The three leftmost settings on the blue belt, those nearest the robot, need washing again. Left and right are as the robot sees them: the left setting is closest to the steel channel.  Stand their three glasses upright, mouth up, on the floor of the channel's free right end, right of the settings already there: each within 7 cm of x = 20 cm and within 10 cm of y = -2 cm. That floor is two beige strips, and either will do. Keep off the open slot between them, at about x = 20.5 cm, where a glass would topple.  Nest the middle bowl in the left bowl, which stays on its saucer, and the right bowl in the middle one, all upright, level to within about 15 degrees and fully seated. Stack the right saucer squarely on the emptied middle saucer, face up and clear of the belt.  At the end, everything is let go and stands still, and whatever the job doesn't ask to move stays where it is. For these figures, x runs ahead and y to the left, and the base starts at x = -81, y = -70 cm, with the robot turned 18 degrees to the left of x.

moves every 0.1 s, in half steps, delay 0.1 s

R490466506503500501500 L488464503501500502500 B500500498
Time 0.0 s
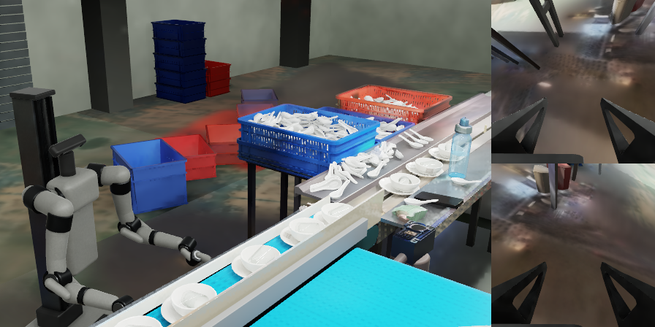C521 R435829640564565459465478409089e329777694 L486833772572568484462520410089e374778805

R478432509504500505500 L480422498499500503500
R471400514502500506500 L476390499497500503500
R463396511503502507500 L468388502498500505500
R461398516505502507500 L468386507500500504500
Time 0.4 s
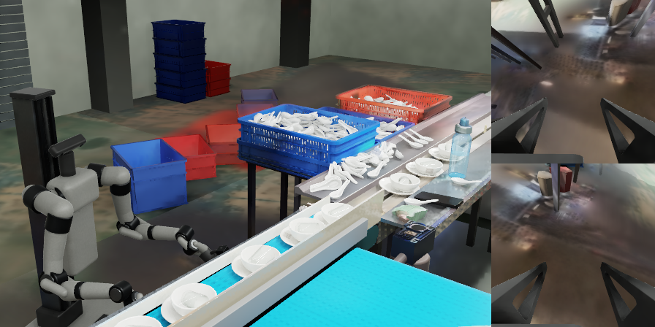C521 R431811644562568462466481408089e326778692 L481814772569571485461518410089e372778809

R462398513505502507500 L464390506500500506500
R465394514505502507495 L465386505499500507495
R467392515505502507495 L469382504498500505495
R473382513503500503495 L477374501497502503495
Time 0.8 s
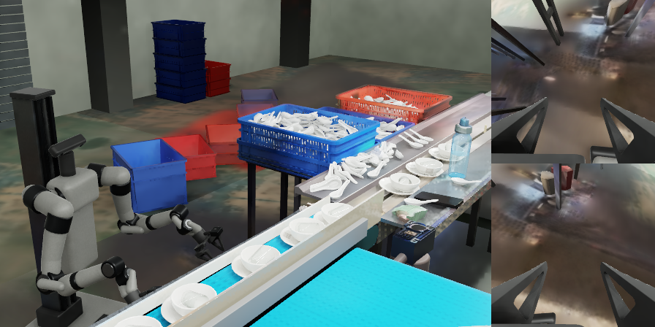C521 R424794648559573465466483408086e325776690 L474797774564575486461517410086e373777811

R475382512503500503500 L476374499
R477384507498496494500 L482376503495506493500
R480422498498500501500 L488414503498504496500
R488458492499506507500 L496452502503496501500
